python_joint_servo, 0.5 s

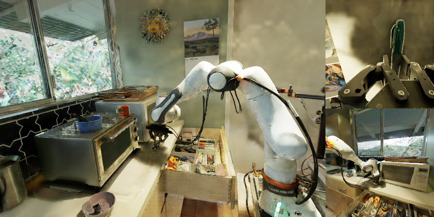R joints 0 27 -20 -109 17 148 57, 653 -219 18, 22 -6 -97, 97 4 22, 30. Camera 193 758 508, 37 -90 -22, -93 -37 -5
arm.servo_j([0.008, 0.464, -0.352, -1.903, 0.300, 2.580, 1.002])
arm.gripper.move(0.030)

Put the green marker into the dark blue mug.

arm.servo_j([0.001, 0.471, -0.349, -1.887, 0.301, 2.577, 0.997])
arm.gripper.move(0.000)
